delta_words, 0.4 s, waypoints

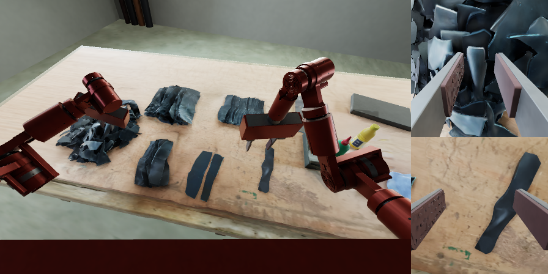R 190 520 375, 0 99 15, 100 -1 7, 68. L -401 544 495, -35 89 28, 91 40 -11, 29. Base. Head 0 52. Camera 616, 0 78 63, 100 0 0

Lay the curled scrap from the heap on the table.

R right 0 tipaway 0 open 1 L left 4 down 10 away 3 tipaway 0 close 22 B500500500 E500499
